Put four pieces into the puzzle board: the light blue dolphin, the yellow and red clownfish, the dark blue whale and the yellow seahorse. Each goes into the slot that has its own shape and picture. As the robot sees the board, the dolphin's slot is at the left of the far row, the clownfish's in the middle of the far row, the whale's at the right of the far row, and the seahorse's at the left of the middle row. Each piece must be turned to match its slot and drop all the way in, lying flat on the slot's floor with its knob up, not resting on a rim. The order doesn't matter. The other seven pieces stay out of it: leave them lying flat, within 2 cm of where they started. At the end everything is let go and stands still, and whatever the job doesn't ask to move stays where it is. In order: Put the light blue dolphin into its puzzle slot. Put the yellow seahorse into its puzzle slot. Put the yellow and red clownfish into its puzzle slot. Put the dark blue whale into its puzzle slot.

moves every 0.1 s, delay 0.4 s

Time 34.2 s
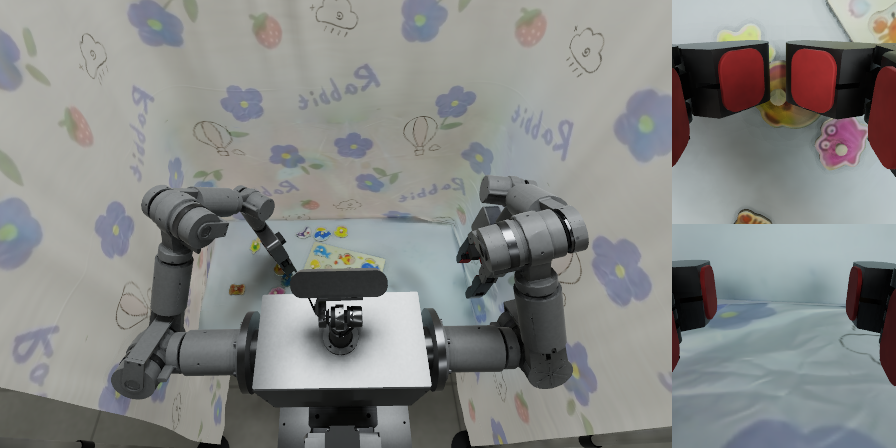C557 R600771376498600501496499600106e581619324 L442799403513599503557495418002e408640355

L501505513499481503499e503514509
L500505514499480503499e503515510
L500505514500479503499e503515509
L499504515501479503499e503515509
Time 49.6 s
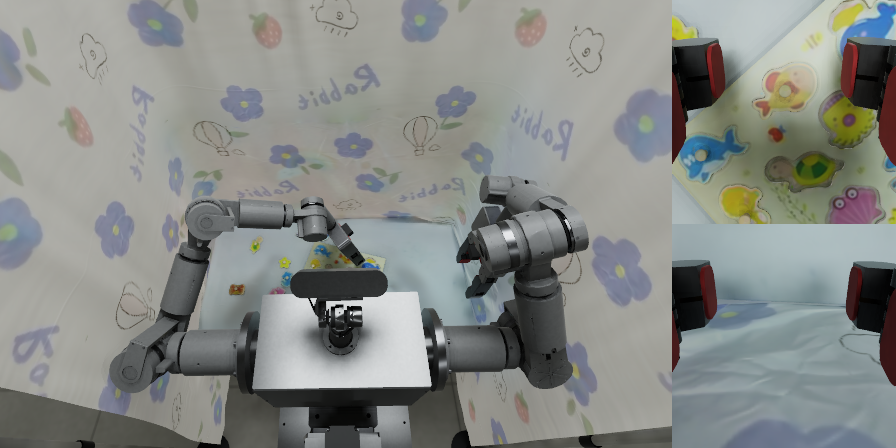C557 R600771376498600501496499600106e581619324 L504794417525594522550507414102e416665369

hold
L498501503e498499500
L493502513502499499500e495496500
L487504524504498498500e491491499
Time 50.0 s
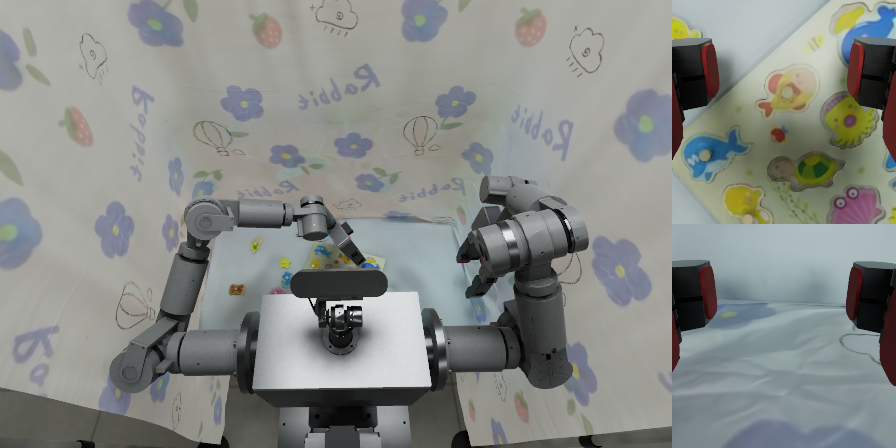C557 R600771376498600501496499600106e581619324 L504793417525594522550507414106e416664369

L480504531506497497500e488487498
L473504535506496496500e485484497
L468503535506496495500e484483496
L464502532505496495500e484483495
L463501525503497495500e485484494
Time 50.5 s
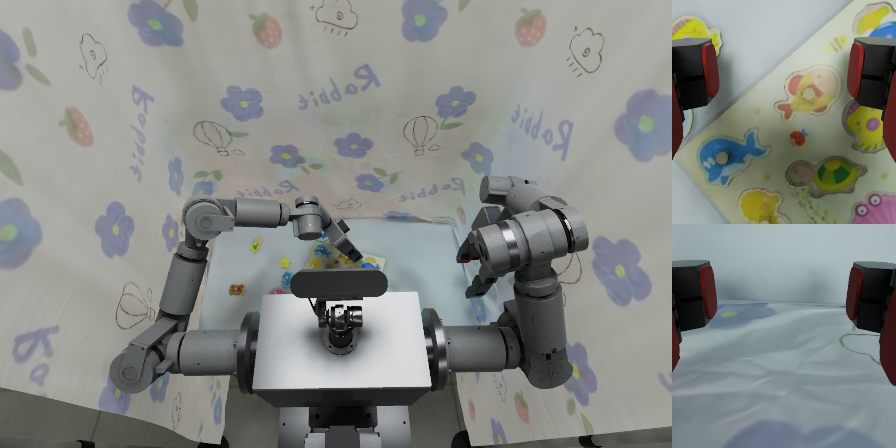C557 R600771376498600501496499600106e581619324 L500795423527593526551509415106e414662368

L464500519502497495500e486485494
L468499512501496496500e489487494
L475499506501497497500e491490495
L486498504501498498500e494494497
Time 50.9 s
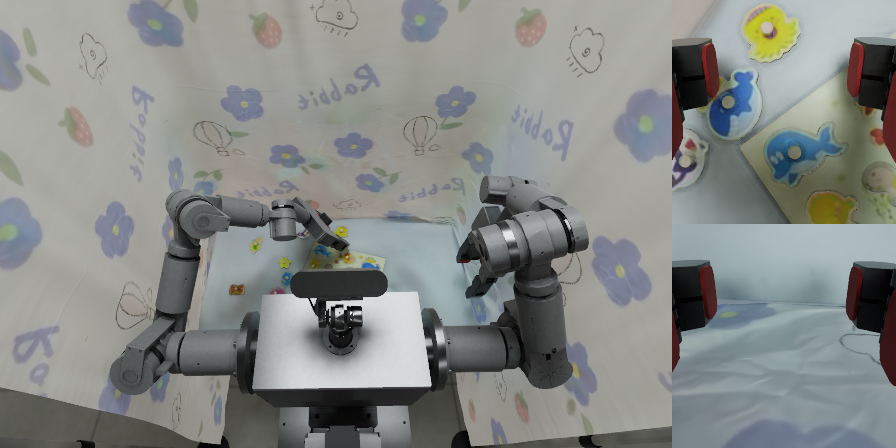C557 R600771376498600501496499600106e581619324 L486796437531589534557512418106e408656367

L495498502e498497499
hold
hold
hold
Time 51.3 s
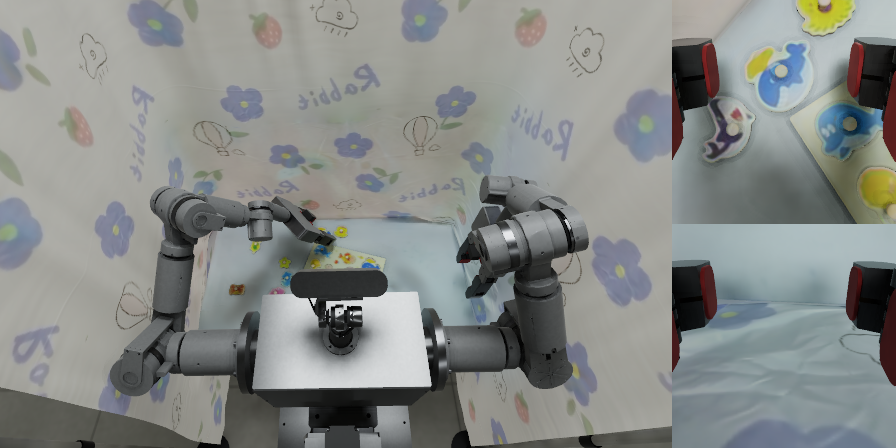C557 R600771376498600501496499600106e581619324 L474796441534587537561510421106e404651364

hold
L506506504
L511511508
L509514506e493521513
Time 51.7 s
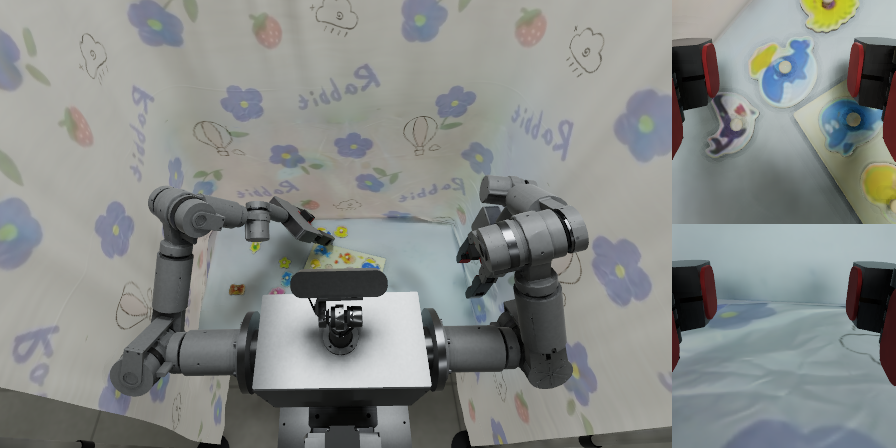C557 R600771376498600501496499600106e581619324 L473796441534586537561510422106e403651364

L506514505e490520512
L504512505500500500460
L503510504500500500460
L503508504500500500460
L503509503500500500460e491515508
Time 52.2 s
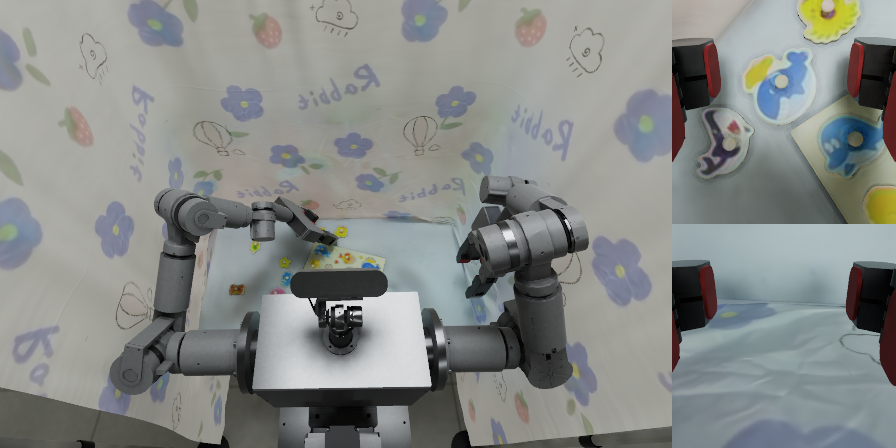C557 R600771376498600501496499600106e581619324 L477800444534586538561510422106e403656367

L503506502500500500485e488515508
L500505501499500500472
L501505502
L502505502
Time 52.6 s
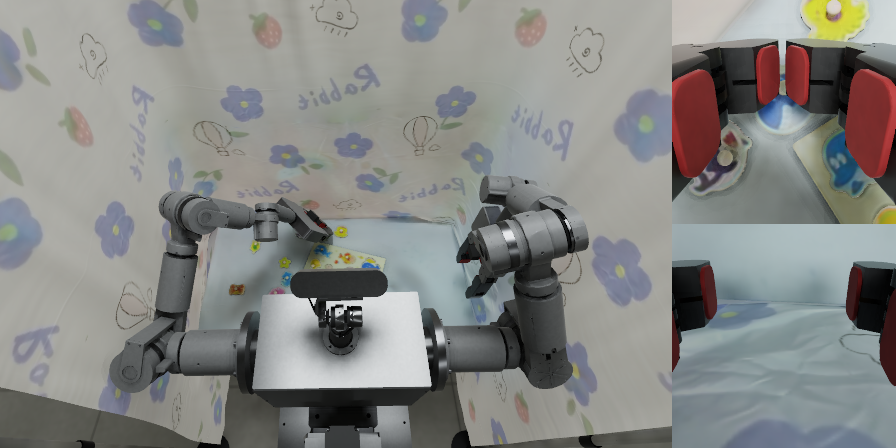C557 R600771376498600501496499600106e581619324 L478804446534586538561510422021e402661370

L501505501
L501504501e492510504
L501499501e489508503
L499495500
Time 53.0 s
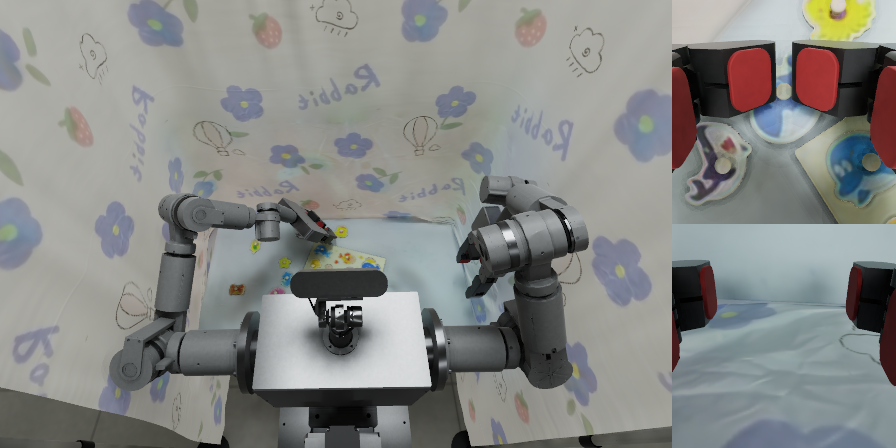C557 R600771376498600501496499600106e581619324 L479806447534586537561509422002e399666372

L499489500
L500485500
L500484501
L500484501e491495499
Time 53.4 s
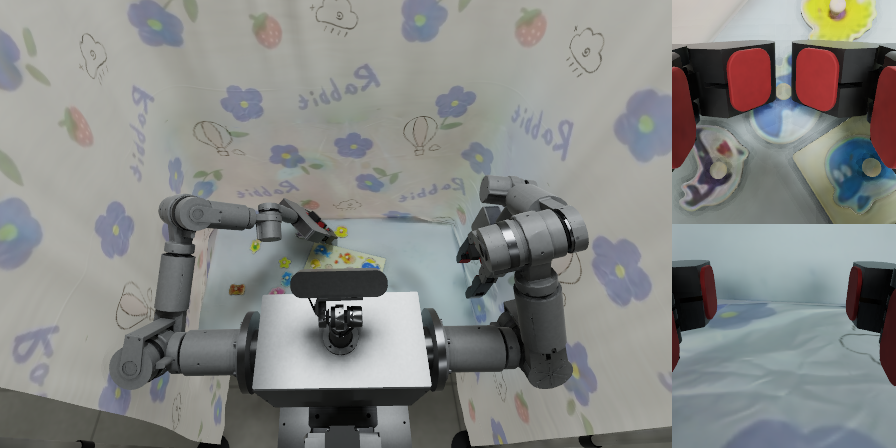C557 R600771376498600501496499600106e581619324 L479807447534586537562509422002e397668373

L500491500e492499500
L499498500
hold
hold
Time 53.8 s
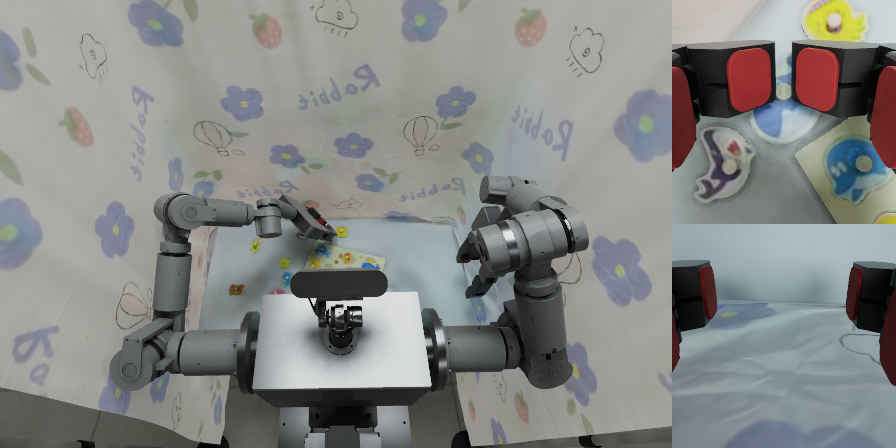C557 R600771376498600501496499600106e581619324 L479801447534586537561509422002e396666372

hold
L510500496500502500498e506501500
L537499482499508501498e520505501
L568501459497515502498e537512501
L591503432494520501498e549518499
L593506411491522500498e551520496
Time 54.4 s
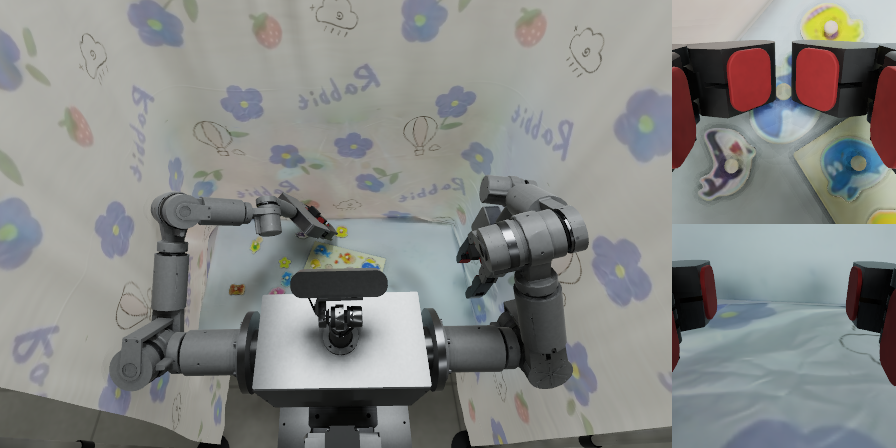C557 R600771376498600501496499600106e581619324 L480799447534586537561509421002e396666372

L578505410490521500498e544518494
L550503434492514500498e529513495
L520501470496505499498e511505498
L502501494
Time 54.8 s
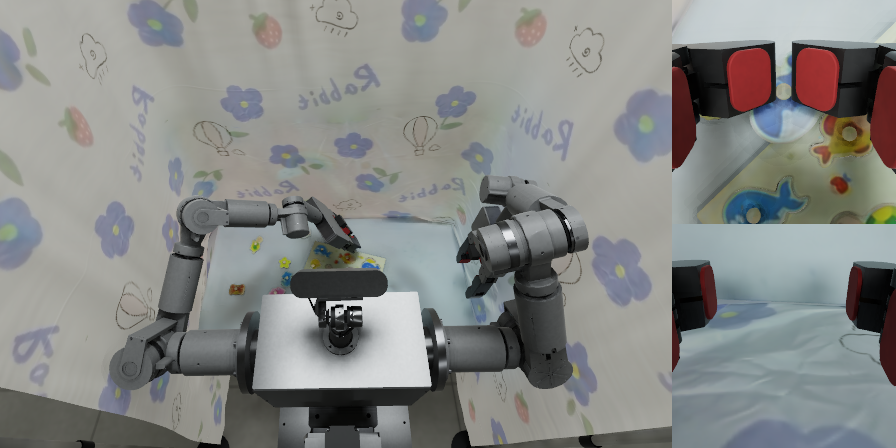C557 R600771376498600501496499600106e581619324 L510799428540588524541506409002e409670372

hold
hold
hold
hold
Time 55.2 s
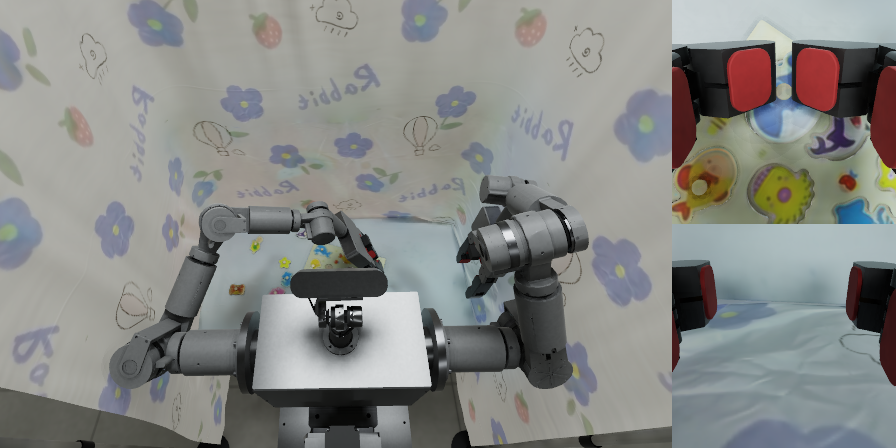C557 R600771376498600501496499600106e581619324 L528800406544589509526497403002e420675371

L499503501
L499506502
L500509502
L500511500
L500507500
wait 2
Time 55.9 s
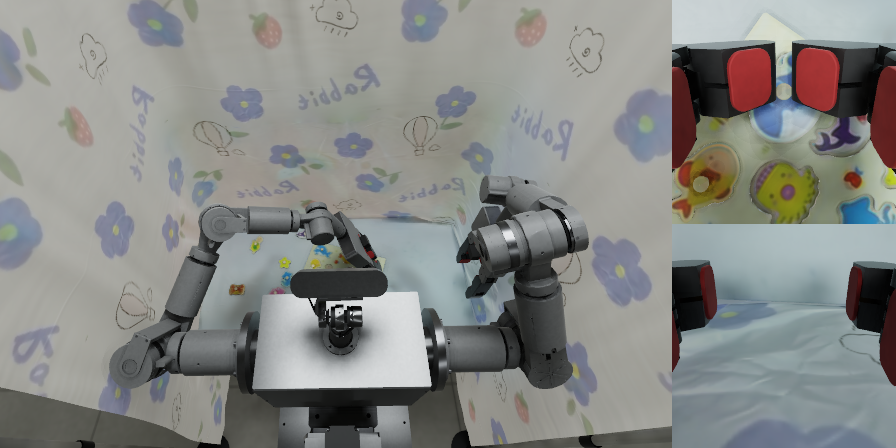C557 R600771376498600501496499600106e581619324 L527802406544590509526497404002e420676371

hold
L501502500
L501503500
L500504500
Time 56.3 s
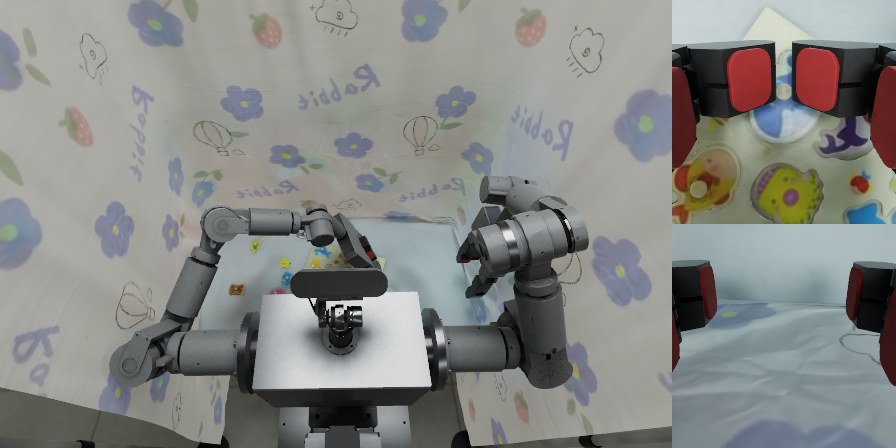C557 R600771376498600501496499600106e581619324 L527804406544589509526497404002e420678371

L500503500
L500503500
L501502501
hold
L500501502
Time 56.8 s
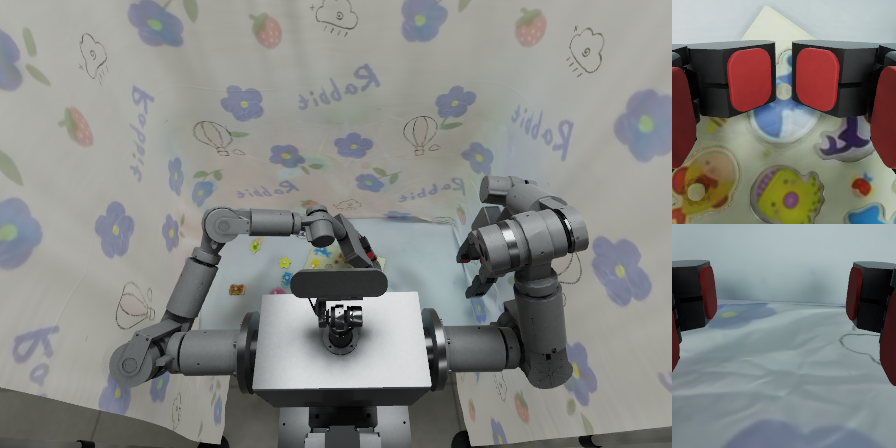C557 R600771376498600501496499600106e581619324 L527805406544589509526497404002e420678371

L501501502
L502501501
hold
L500500501501500499498
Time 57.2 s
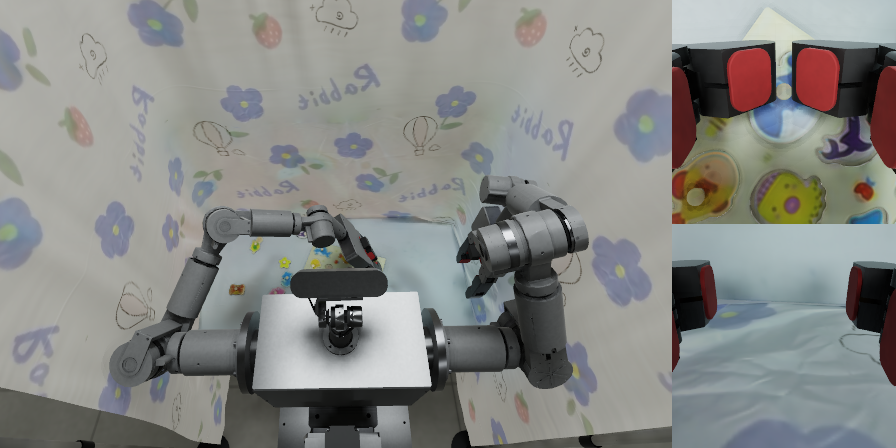C557 R600771376498600501496499600106e581619324 L527806407544589509526497404002e421679371

L500500501503500498498
L500501500504500498498
L500501500504500497498
L500501500504500497498
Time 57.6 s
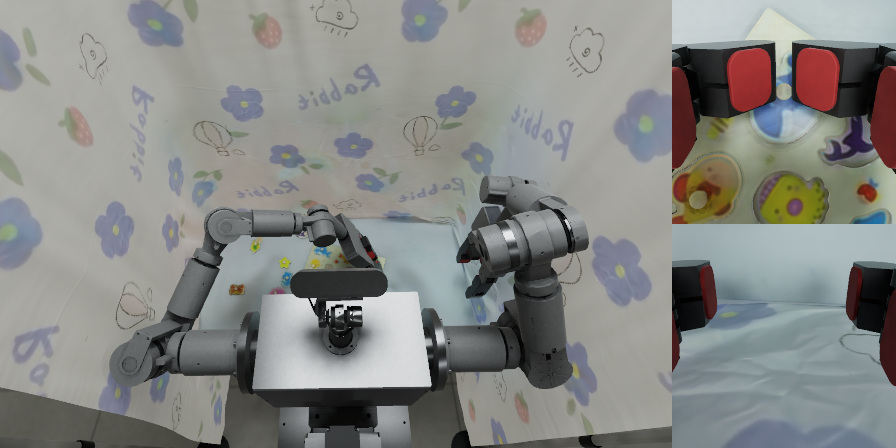C557 R600771376498600501496499600106e581619324 L528806408544589510526498403002e421679371

L500500501503500499498
Le495504503
Le494507504
hold
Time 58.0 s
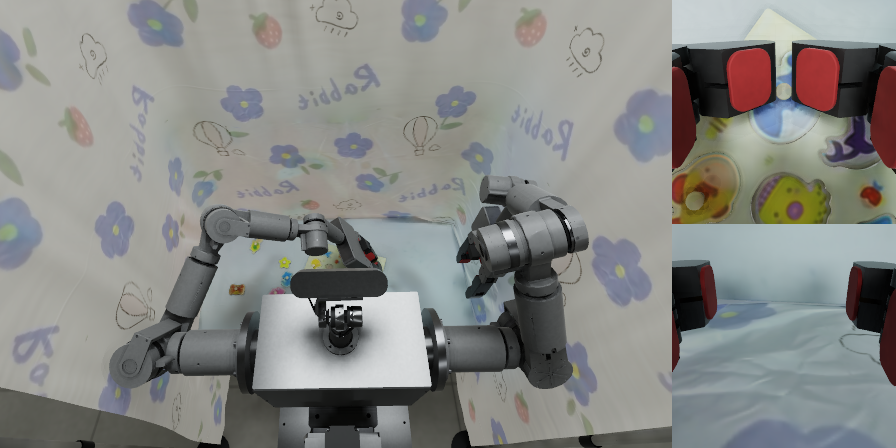C557 R600771376498600501496499600106e581619324 L528806407547587514526501403002e420676371

hold
hold
hold
hold
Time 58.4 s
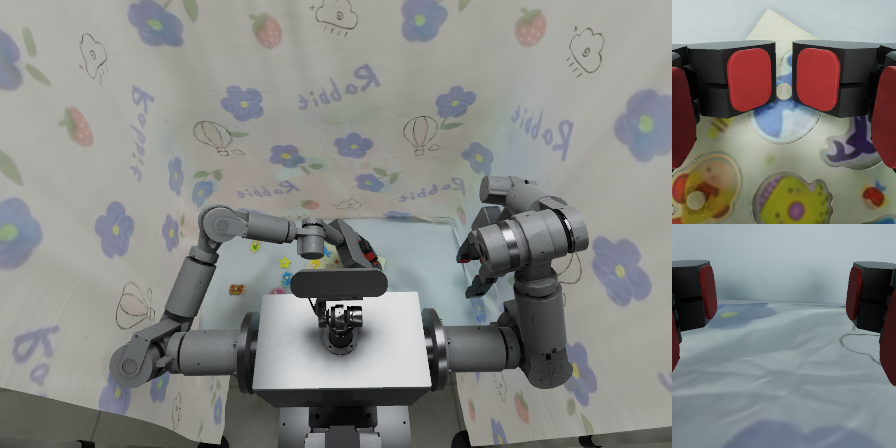C557 R600771376498600501496499600106e581619324 L528806408548586516526503404002e419675371

L500497500
L500493500
L499486501500500500540
L499480502500500499540e491494502
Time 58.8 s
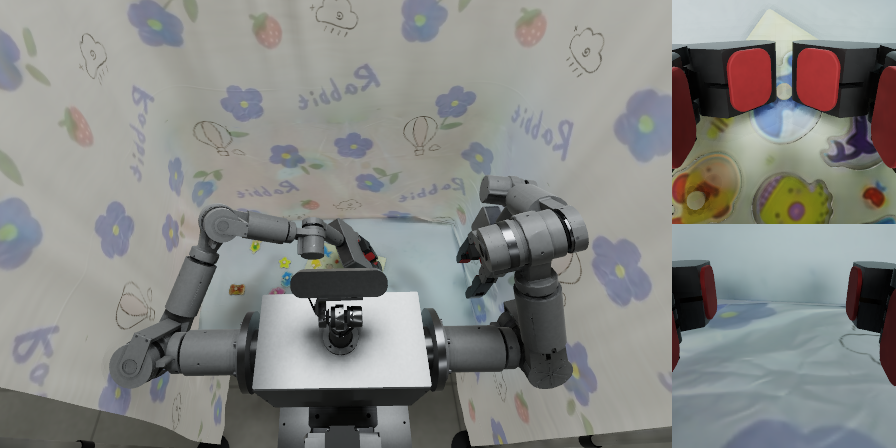C557 R600771376498600501496499600106e581619324 L528806408548587516526503404002e419675371

L500479502500500499540e491492501
L500479501500500500540
L500481500500500500540
L500482500500500500528
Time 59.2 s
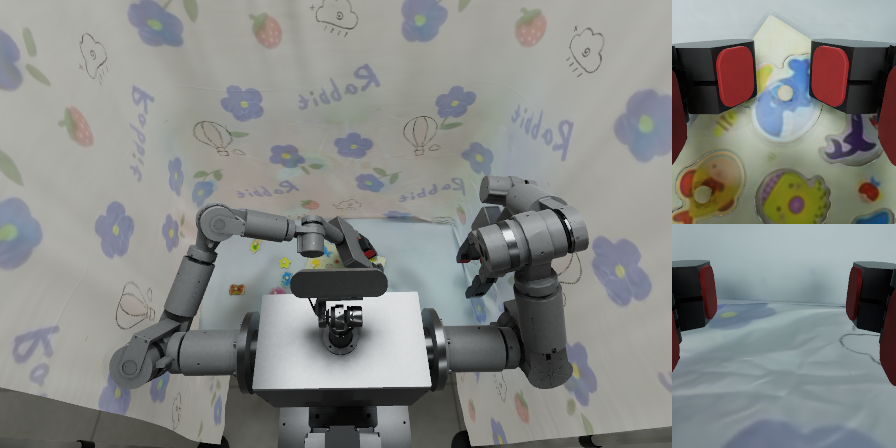C557 R600771376498600501496499600106e581619324 L528803408548587516526503404033e418673371

L500490500500500500514
L500497500
hold
hold
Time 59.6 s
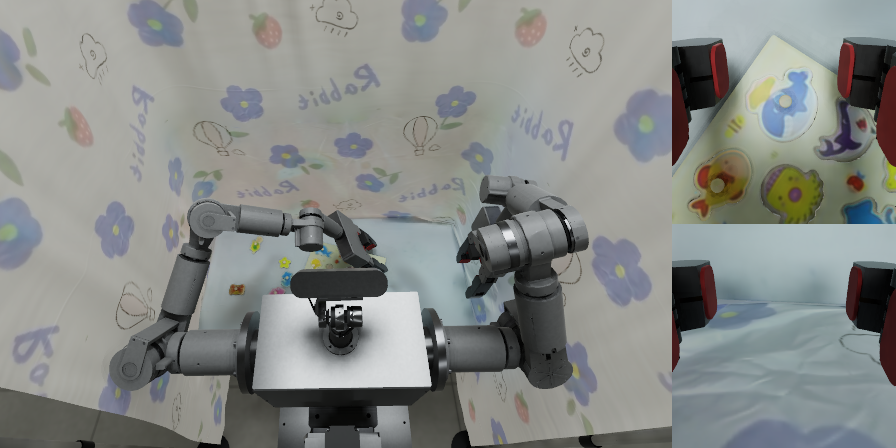C557 R600771376498600501496499600106e581619324 L528794408548586516526503404098e415670371

hold
L499499500e500498499
L496495498500501501500e500492497
L491491496499502502500e501483494
L488485494e501474489
L487480494499501501500e501468486
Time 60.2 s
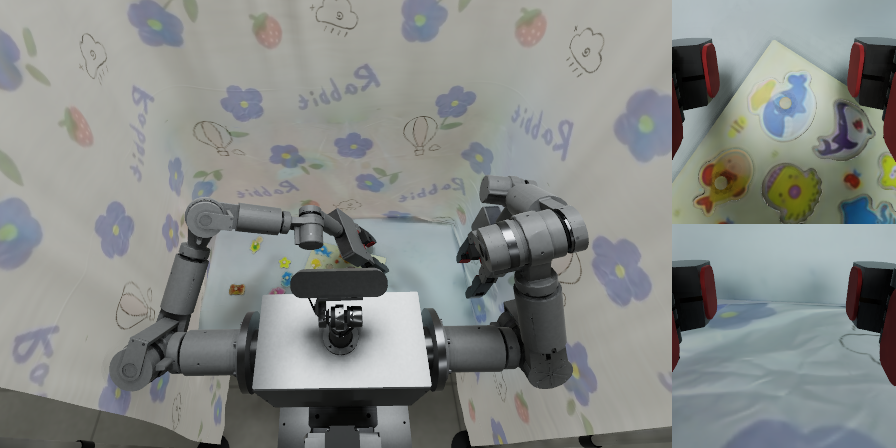C557 R600771376498600501496499600106e581619324 L528793408548586516526503403106e415668370

L487476494499501501500e502465482
L487473496e502464479
L488471497e502465477
L491470499e502467476
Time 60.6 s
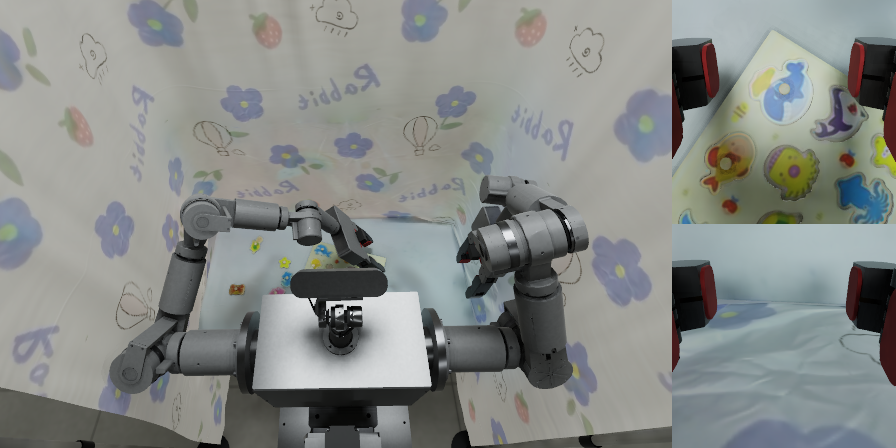C557 R600771376498600501496499600106e581619324 L524788406546588514524502403106e415660367

L494470500501498499500e501471476
L496474501501498498500e500475479
L497479502501498498500e500482483
L499487502e500489489
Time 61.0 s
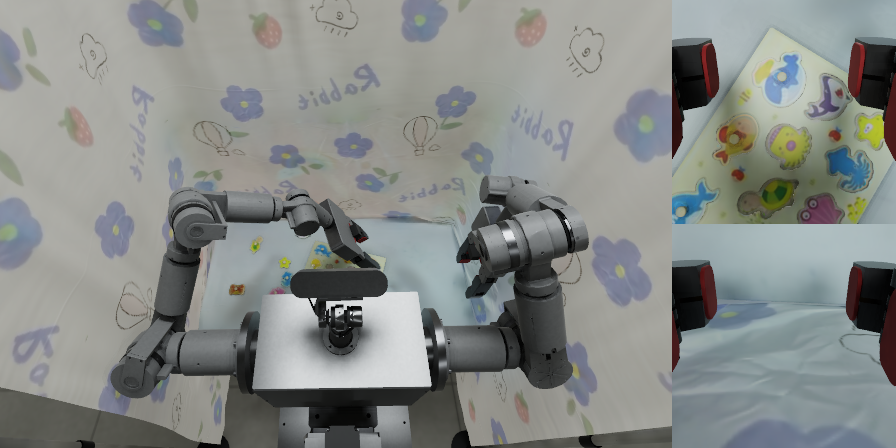C557 R600771376498600501496499600106e581619324 L519777404546588513523502403106e415646359

L499495501e500495495
hold
hold
hold
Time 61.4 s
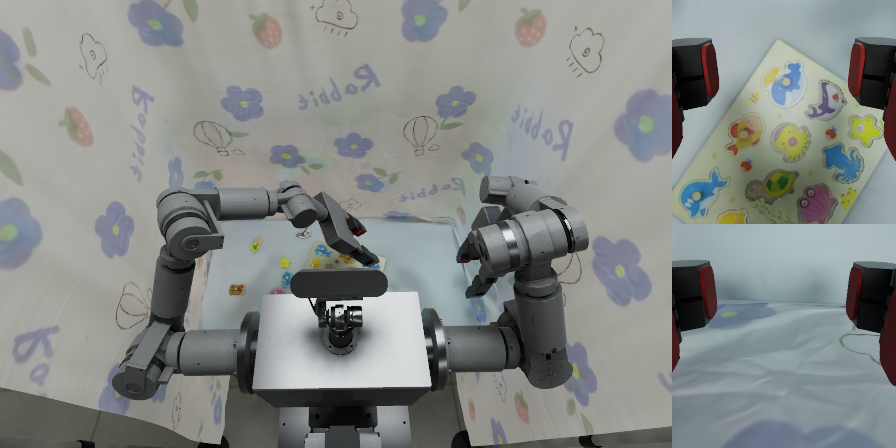C557 R600771376498600501496499600106e581619324 L517767405548587515526503403106e416638352

hold
hold
hold
hold
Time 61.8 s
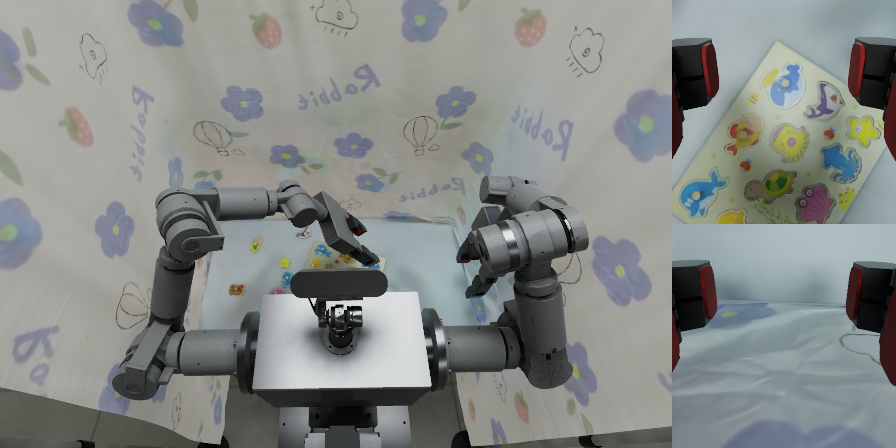C557 R600771376498600501496499600106e581619324 L517767404548586515526503403106e416637351

hold
hold
hold
hold
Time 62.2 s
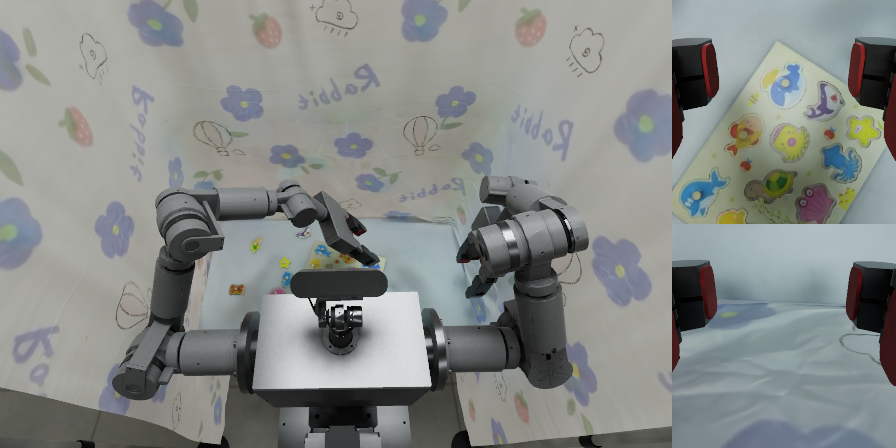C557 R600771376498600501496499600106e581619324 L517767404548586515526503403106e416637351

hold
hold
hold
hold
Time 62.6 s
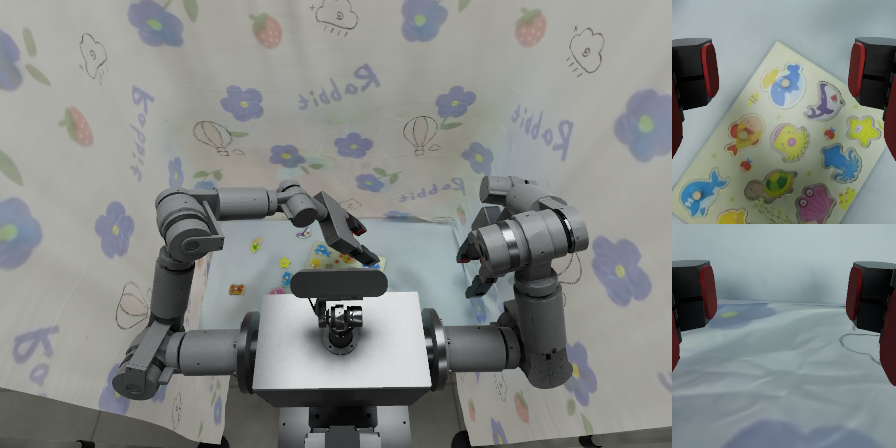C557 R600771376498600501496499600106e581619324 L517767404548586515526503403106e416637351

done
